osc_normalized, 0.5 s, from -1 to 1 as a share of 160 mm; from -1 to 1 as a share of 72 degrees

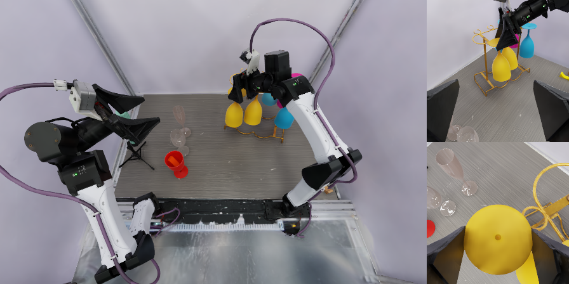R 400 -72 364, 60 66 -46, 70 -71 -11, 75. L 188 201 510, 61 -79 12, -79 -61 0, 87. Camera -112 13 855, 49 2 -87, 0 -100 -3

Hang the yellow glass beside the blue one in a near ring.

[0.136, -0.021, 0.025, 0.006, -0.011, -0.023, 0.21, 0.000, 0.000, 0.000, 0.000, 0.000, 0.000, -1.00]
